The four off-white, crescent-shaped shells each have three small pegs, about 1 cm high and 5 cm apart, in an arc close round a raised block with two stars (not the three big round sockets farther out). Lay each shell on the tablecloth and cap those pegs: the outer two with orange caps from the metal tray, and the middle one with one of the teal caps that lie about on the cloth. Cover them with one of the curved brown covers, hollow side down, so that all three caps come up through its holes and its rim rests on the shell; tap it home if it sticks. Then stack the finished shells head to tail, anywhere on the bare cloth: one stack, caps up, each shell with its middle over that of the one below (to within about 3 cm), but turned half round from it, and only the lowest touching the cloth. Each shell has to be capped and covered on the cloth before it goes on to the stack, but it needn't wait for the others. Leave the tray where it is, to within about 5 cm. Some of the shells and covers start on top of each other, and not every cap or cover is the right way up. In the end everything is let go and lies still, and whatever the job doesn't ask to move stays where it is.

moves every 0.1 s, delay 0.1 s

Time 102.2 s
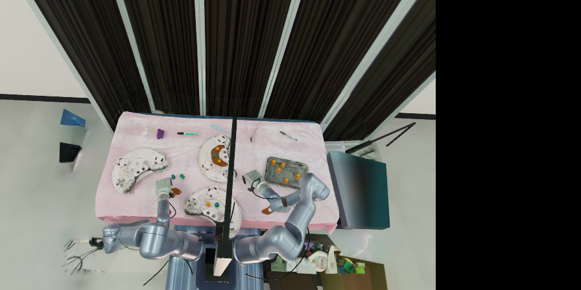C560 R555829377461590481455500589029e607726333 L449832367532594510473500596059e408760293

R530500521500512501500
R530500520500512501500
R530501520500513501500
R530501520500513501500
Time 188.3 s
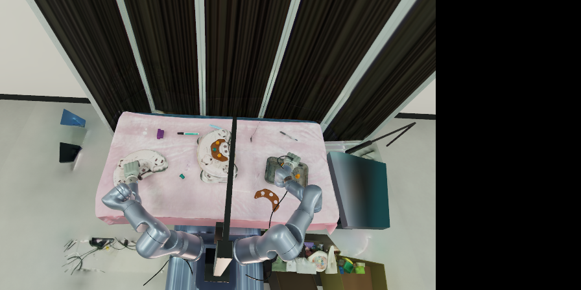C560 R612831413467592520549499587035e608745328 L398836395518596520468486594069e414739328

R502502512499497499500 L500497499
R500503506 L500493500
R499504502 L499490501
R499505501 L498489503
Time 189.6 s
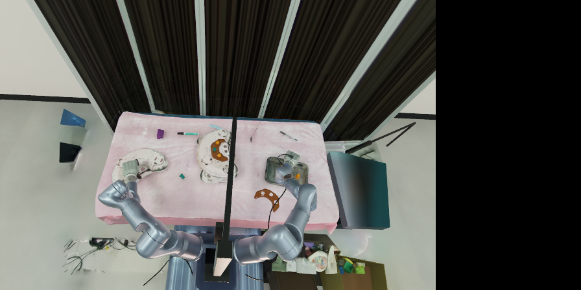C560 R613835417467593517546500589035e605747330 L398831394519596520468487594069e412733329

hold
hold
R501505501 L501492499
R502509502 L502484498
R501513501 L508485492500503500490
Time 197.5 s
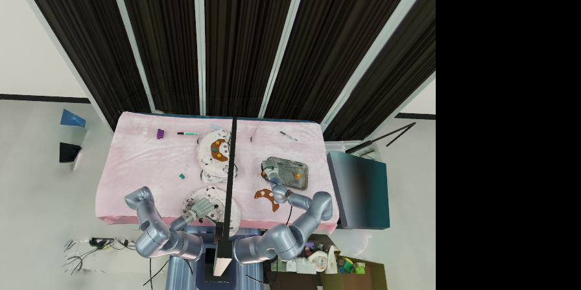C560 R577832397462593497492500600016e617743320 L501836336526596491573487567097e430755332

R470498480500486500500e501494501 L500485501
R471498481500487500500 L500472501
R470497481500486499500 L497476506
R469496481500486500500 L494487509501499502500
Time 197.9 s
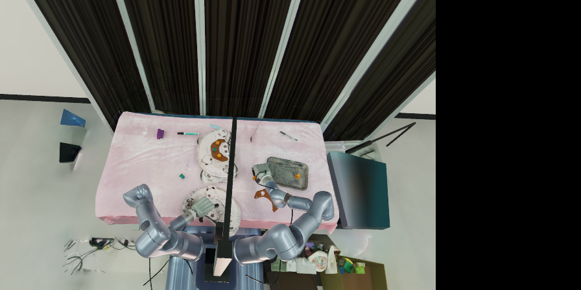C560 R565831389463592490473500596016e618742320 L502830336526596491573487567097e429752333

R469497481500486500500 L488495516503499505460
R470498481500486500500 L483498523504499506460
R469497481500486500500 L479501527505499507460
R469497481500486500500 L479501528505499508478
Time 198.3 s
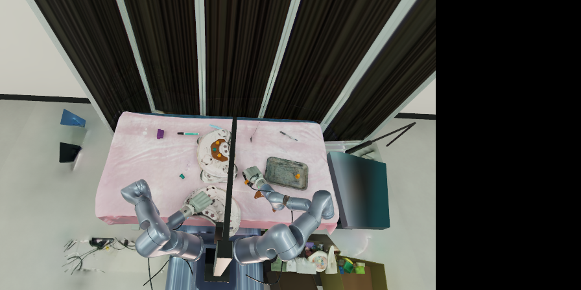C560 R553830382466592483455500589016e617741321 L497827343520598495573488567052e428746336

R468497480500486500500 L479501528505498508493
R468498480500486500500 L479501528505498508500
R468498480500486500500 L478501527505499508500
R468497480500486500500 L479501528505499508500
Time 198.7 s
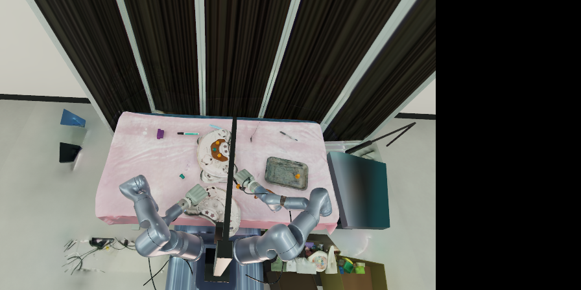C560 R540829375470593477439500579016e615741323 L488828354509600503572491568036e428740339

R468497480500486500500 L479501528505499508500
R468498480500486500500 L479501528505499508500
R469498479500486500500 L479501528505498508500
R469497479500485501500 L479501528505498507500
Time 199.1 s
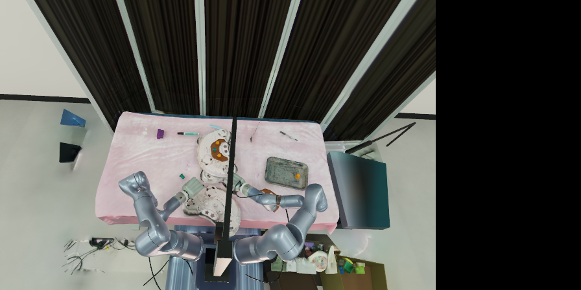C560 R528828367475593472425500566016e611740328 L480829365498600510572495569036e429735340

R469497480499485501500e483494516 L479501527505499507500
R469498481500486500500e479493518 L478501527505499508500
R470498482501486499500 L478501527505499508500
R470498480500486499500 L478501527505498508500
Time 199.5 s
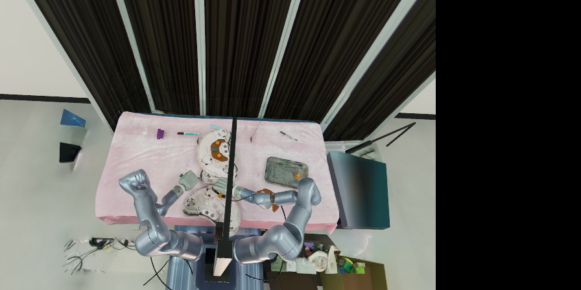C560 R515826360480592467413499550016e604738334 L472829377488598517571497570036e430733341

R472498481500487500500 L479501526505498508500
R474499483500488500500 L482501523504499507500
R482499489500492500500 L488500516502500505500
R485500491500494500500 L490503512502499504500
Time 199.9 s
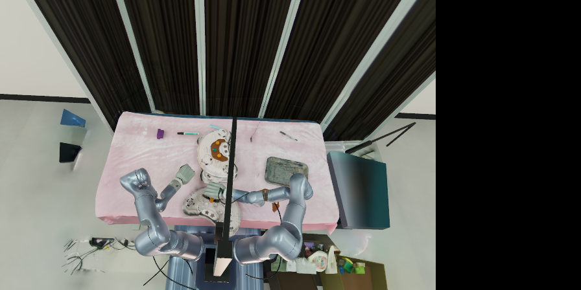C560 R504826353487592464406500534016e597738338 L465829387478595523570499572036e431732342

R487502492500494500500 L490505513502499503500e498506498
R488502492500494500500 L491507510502499503500
R493501496501497500500 L494504505
R497503499 L498506501
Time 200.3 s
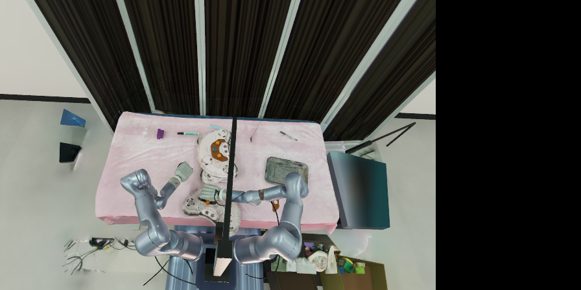C560 R499826350489592463404500527016e593738340 L461831391474593525569500572036e431733342

R499505500 L499507501
R500506499 L500509499
R500506499 L499508500
R500506499500499500500 L499508500
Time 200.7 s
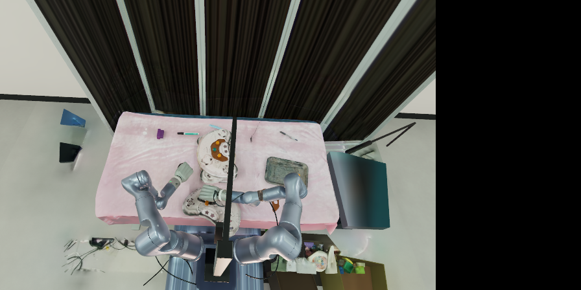C560 R498828350489592463404499527016e593740340 L461833392474593526569500572036e431736341

R500506499 L499508499
R499503500 L499506498
L498503499
hold
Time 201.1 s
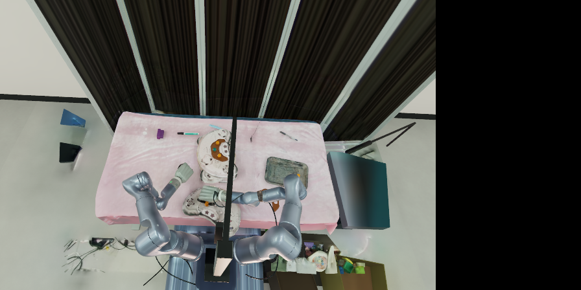C560 R498830349489592463404500527016e593742339 L461836392474593526569500572036e431738341

hold
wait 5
R500501501
R500501502
R500502502
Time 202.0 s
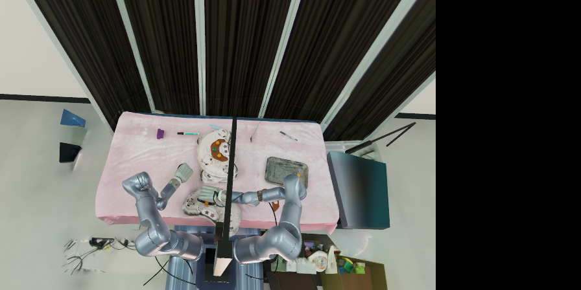C560 R498830350490592463403499526016e593742339 L461836392473593526569500572036e431738341

R501502501
R501503500
R500504500
R500506500
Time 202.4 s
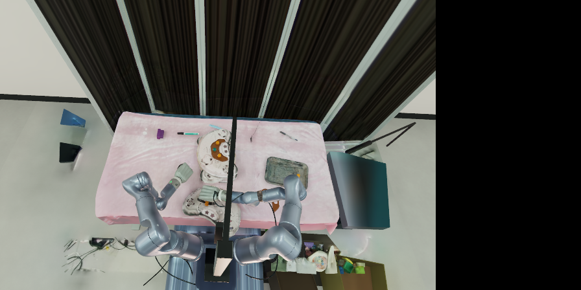C560 R498831350489592463403499526016e593743339 L461836392473593525569500572036e431738341

R500506500
R501504500
hold
hold
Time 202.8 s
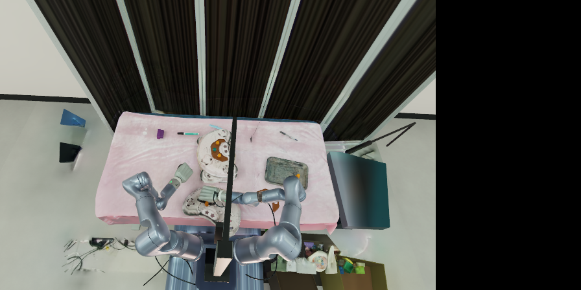C560 R498832350489592463404499526016e593745338 L461836392473593525569500572036e432738341

hold
R500502499 L500501500505500506500
R500503499 L500501500510501511500
R501502499500500500518 L502502498511500511500
R501501499500500500518 L500501500512499512500
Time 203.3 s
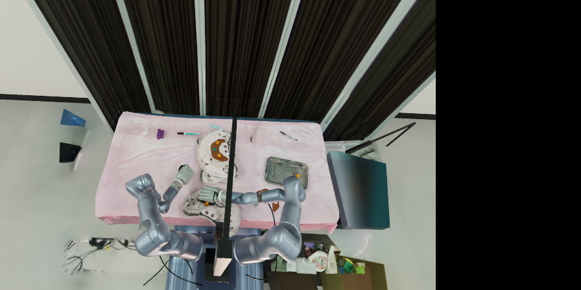C560 R498833350489592463404499526017e593745338 L461836392464587535570501571036e434743340

R501489500500500500508 L501501499512499511500
R502477500 L501501499512499511500
R510480505500505500500 L500502499511499512500
R518489508500510500500 L500503499511500512500
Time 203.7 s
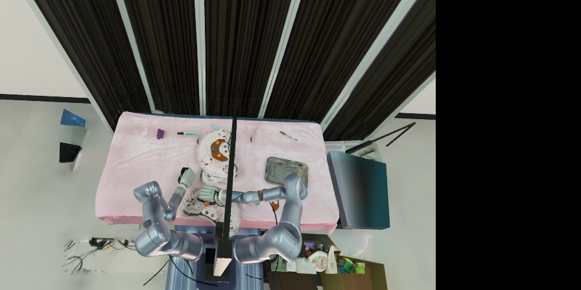C560 R499828350489592463404499527024e594741339 L461837392449571549570500572036e440754337

R528497511499514500509 L500508499509500508500
R533500512499516501509 L500512499506500505500
R536502513500518501505 L500511499503500503500
R534502513500517501500 L501511498
